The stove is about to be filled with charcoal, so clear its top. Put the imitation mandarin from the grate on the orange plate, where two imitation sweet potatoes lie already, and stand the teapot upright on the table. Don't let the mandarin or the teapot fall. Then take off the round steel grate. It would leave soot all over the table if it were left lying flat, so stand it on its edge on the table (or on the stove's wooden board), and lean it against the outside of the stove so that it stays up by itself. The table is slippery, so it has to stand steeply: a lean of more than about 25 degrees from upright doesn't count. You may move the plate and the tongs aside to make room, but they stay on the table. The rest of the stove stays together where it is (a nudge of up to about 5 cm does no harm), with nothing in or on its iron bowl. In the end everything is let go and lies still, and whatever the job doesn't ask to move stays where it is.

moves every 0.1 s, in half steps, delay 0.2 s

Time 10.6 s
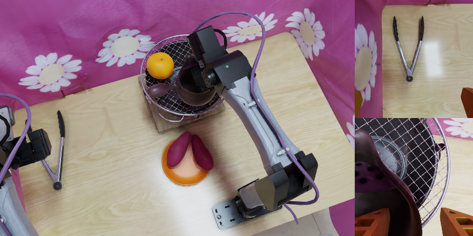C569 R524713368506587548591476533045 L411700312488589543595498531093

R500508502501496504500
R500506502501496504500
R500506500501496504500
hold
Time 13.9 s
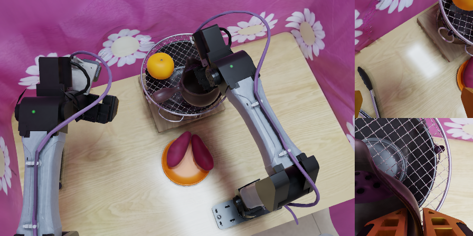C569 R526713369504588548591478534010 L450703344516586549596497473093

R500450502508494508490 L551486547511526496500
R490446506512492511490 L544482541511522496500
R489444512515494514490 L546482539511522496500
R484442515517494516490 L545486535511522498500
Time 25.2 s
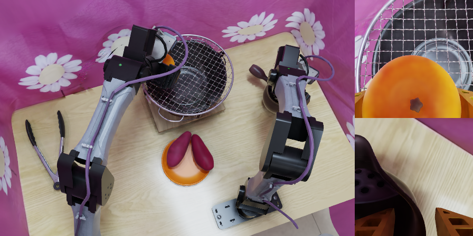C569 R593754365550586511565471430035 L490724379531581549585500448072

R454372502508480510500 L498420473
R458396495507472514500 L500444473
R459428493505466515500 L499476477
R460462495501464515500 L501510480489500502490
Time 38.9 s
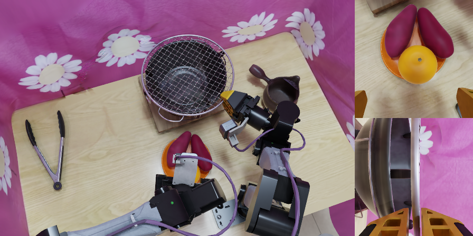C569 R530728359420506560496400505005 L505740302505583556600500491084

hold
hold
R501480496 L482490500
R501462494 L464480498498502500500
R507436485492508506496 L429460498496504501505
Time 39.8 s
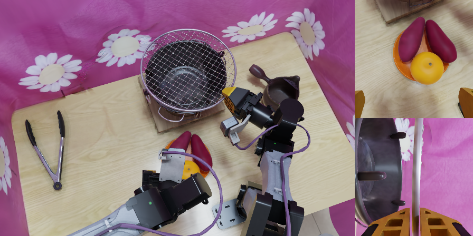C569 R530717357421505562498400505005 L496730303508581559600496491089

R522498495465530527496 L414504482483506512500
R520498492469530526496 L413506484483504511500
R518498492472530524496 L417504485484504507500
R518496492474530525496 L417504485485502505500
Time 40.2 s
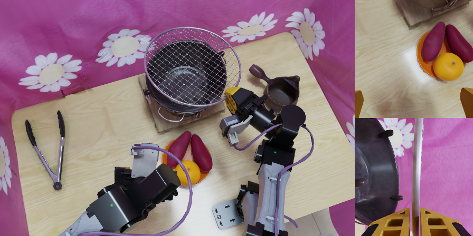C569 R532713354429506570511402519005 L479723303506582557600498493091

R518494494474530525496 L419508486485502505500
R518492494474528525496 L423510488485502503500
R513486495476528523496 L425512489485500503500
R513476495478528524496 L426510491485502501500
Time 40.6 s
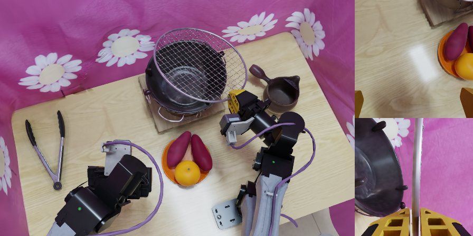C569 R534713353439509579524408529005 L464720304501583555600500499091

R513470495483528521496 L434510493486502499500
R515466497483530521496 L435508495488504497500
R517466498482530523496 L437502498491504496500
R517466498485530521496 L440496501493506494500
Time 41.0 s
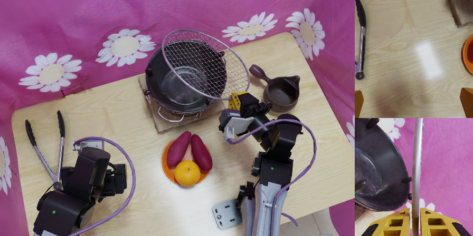C569 R535712353448515584537415538005 L449720303494586551600502508091

R521460499482534523496 L471494502497510493500
R521454499480538526496 L503496505500516492500
R520450501479540530496 L521502505500518492500
R524450503479544530496 L519502504500512492500
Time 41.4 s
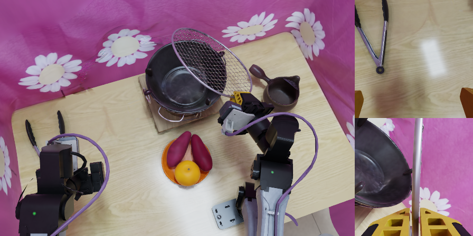C569 R536709352458522588550425543005 L439719302491587548599503512091

R529456507476548532496 L515502506500508492500
R530460513476548532496 L515502506500506492500
R531466515476550532496 L511502507499504494500
R531468517476550532496 L507502506
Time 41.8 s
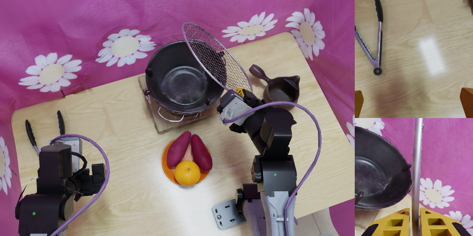C569 R537705352467530590563437545005 L440720302494587548600502508091

R529470519478550534496 L503500505
R526472520480550534496 L501498504
R522478521480550534496 L501498504
R519480523482550533496 L499498504
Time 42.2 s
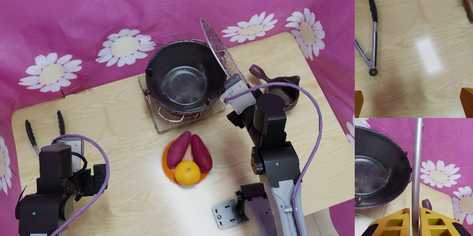C569 R539704354481544588579454541005 L441720302497587548600500506091

R516486528484550533496
R514494530484550533496
R510504529487548532496
R506506526489542530496
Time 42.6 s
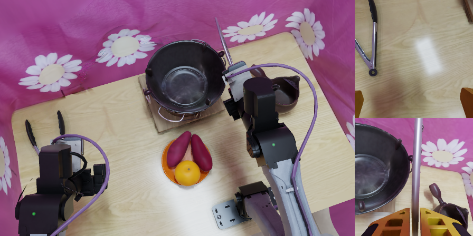C569 R540707358493561579592473528005 L441719302497587549600500506091

R505500524496538526496
R504492526499532522496
R502488525504526519496
R505484524505524515496
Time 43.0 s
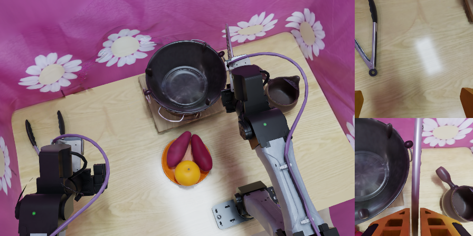C569 R540713360499569572597485516005 L441719302497587548600500506091

R505486522505520513496
R503486523506520512496
R503486523506518512496
R503484521508516510496
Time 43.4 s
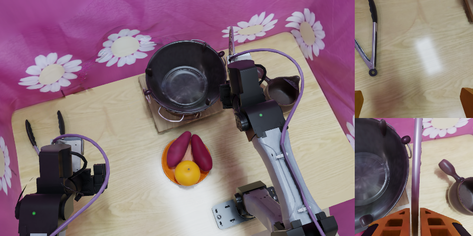C569 R540715362501573568599491508005 L441719302497587548600500506091

R504478517511512507496
R505474515511510505496
R505474515514508503496
R505474515514506503496
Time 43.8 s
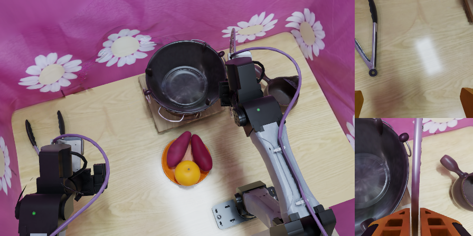C569 R539717362502575566600495503005 L441719303497587549600500506091

R505474515514506501496
R505476515512506501496
R503476515512504501496
R501478513512502503496
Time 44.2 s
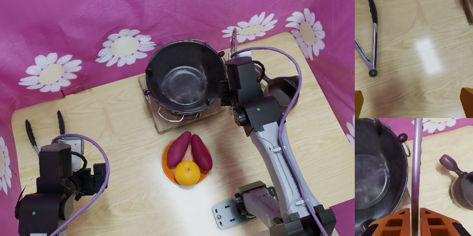C569 R540716363503575566600495502005 L441719303497587549600499506091

R500486508508500502496
R499492504
R500496500
hold
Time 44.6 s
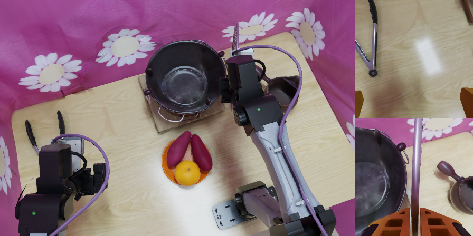C569 R540714364503572569600496500005 L441719303497587549600499506091

hold
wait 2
R496506499498498500496
R492514500496498499496
R492516500494498501496
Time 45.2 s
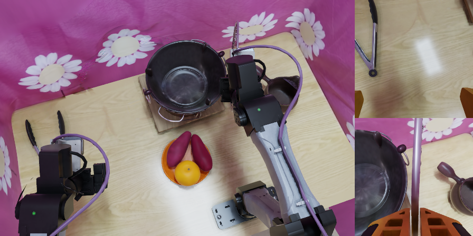C569 R540714365503572570600496500005 L441719303497587549600499506091

R492522500494498501496
R492528500492498500496
R489534502492498500496
R489540502492498500496
R490542500490498500496
R492544498490498500496
R492540498490498500496
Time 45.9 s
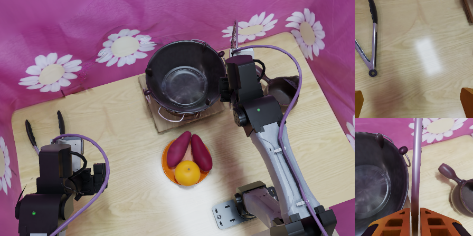C569 R539714365502571570600496500005 L441719303497587549600499506091

R494538499490498500496
R495536497490498500496
R493536496490498500496
R495532497490498500496
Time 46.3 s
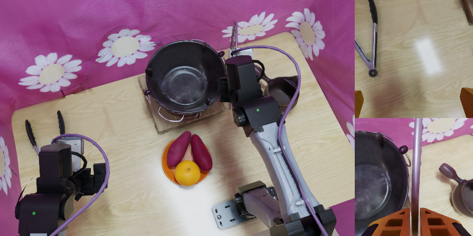C569 R539715365502571570600496500005 L441719303497587549600499506091

R494522499492498500496
R496512499
R497506497
R497504497
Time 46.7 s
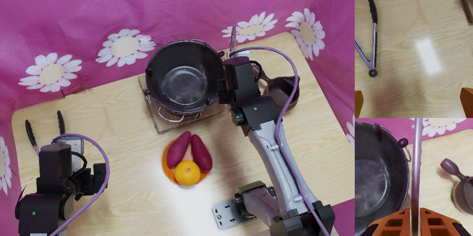C569 R539718365503574568600496501005 L441719303497587549600499506091

R497504497
R497504497
R498504498
R498504498
R498504498
R500504498
R500504498
R500504498
R500504498
R498506498
R497508497
R498506498
R498508498
R500506498498502500522
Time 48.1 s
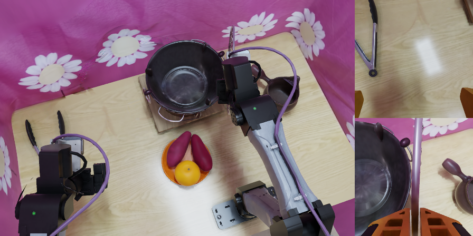C569 R538718365502573568600496501005 L441719303497587549600499506091

R500508498498502500522
R502506498498502500516
R504504499
hold
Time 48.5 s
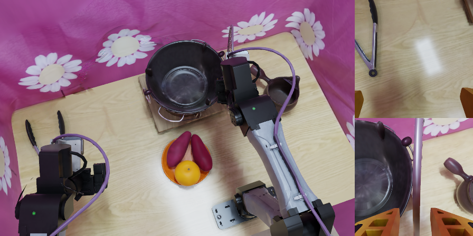C569 R538719365502574567600497501025 L441719303497587549600499506091

hold
hold
hold
hold
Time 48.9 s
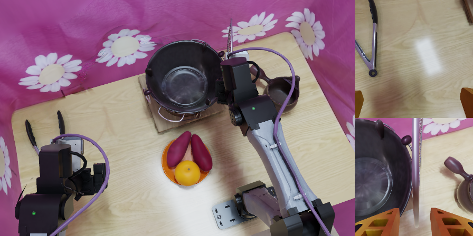C569 R538719365502574567600497501026 L441719303497587549600499506091

hold
hold
hold
hold
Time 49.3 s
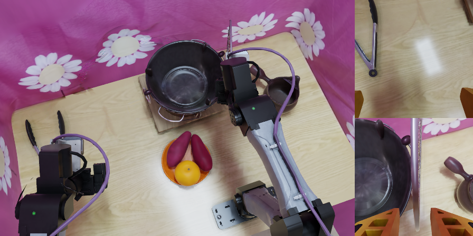C569 R538719365502574567600497501026 L441719303497587549600499506091

R500500508
R501500515
R501500521
R499494524
R500488527
R502482529
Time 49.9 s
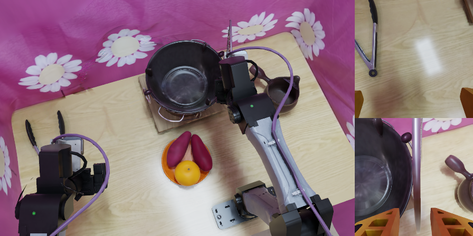C569 R537722366502576565600496501026 L441719303497587549600499506091

R500478529506498501500
R499474524508496502500
R496470519508496502500
R496468518510496502500
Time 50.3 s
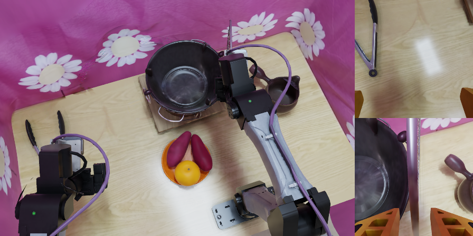C569 R538723367504577564600495500026 L441719303497587549600499506091

R494468515510496502500
R494470515508496502500
R495474513508496502500
R496486509
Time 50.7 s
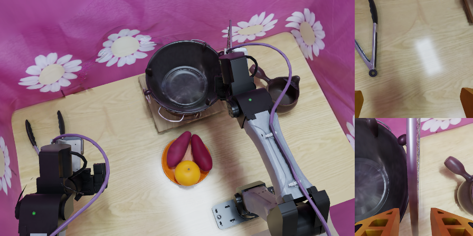C569 R538721369503576565600496500026 L441719303497587549600499506091

hold
hold
hold
hold
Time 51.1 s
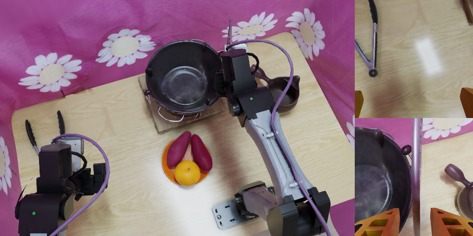C569 R537719370502574567600496502026 L441719303497587549600499506091

R502502498500500500474
R502500498500500500474
R500502498500500500491
hold
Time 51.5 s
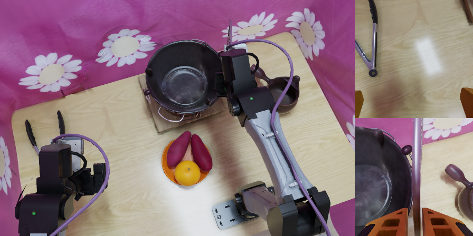C569 R538719370502574567600496502005 L441719303497587549600499506091

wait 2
R503492495498500502496
R506482493
R506476485491502502496
R507472477487502503496
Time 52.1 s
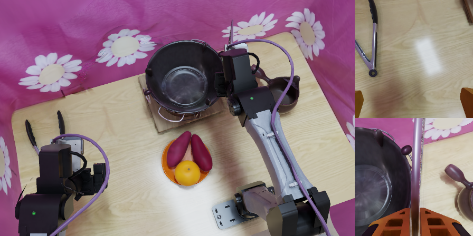C569 R537719370501574567600496502005 L441719303497587549600499506091

R505478479487504505496
R503492476487504505496
R503504480487504503496
R502510484489504504496
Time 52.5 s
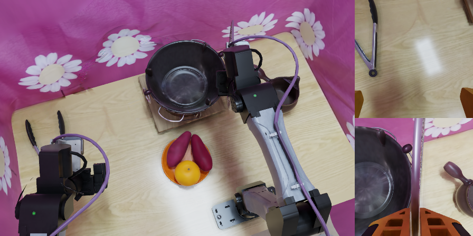C569 R538716368500577563600497503005 L441719303497587549600499506091

R498508491493504503496
R497504495497504503496
R499504496497504503496
R501504496497506503496
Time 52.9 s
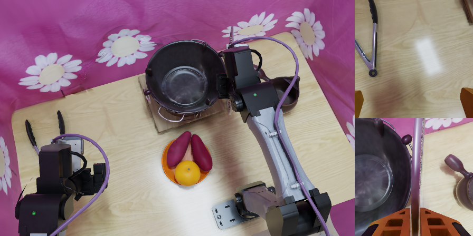C569 R538717366501580560600497503005 L441719303497587549600499506091

R501504496497504503496
R499504496497504503496
R499504496497504503496
R499504496
R499504496
R499504496
R499504496
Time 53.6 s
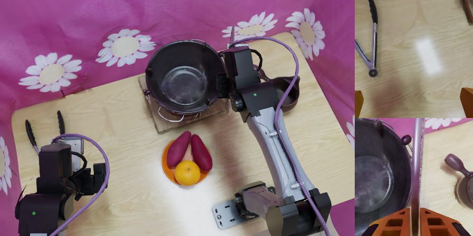C569 R538717366501580561600499501005 L441719303497587549600499506091

R501504494
R501504496
R501504496
R501504496
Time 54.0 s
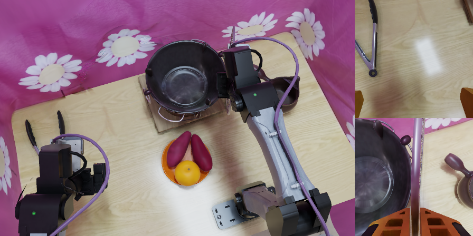C569 R538717366501580561600499500005 L441719303497587549600499506091

R501506496
R501508496
R501508496498500500522
R501506496498500500522
R501506496498500500517
R500504498
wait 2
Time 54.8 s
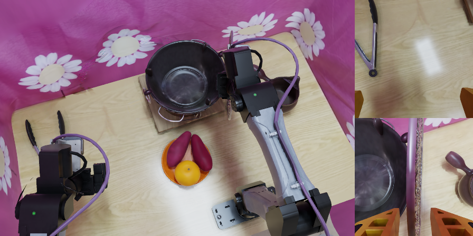C569 R538718366500580559600500500026 L441719303497587549600499506091

hold
hold
hold
hold
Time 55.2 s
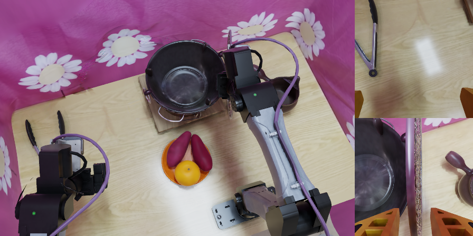C569 R538718366500580559600500500026 L441719303497587549600499506091

hold
hold
hold
hold
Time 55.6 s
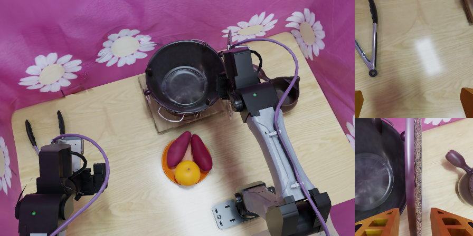C569 R538718365500581559600499500026 L441719303497587549600499506091

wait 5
R501490496502500498512
R500484490502500498512
R501454467502500498521
R502426447502500498515
R541404440502512498512
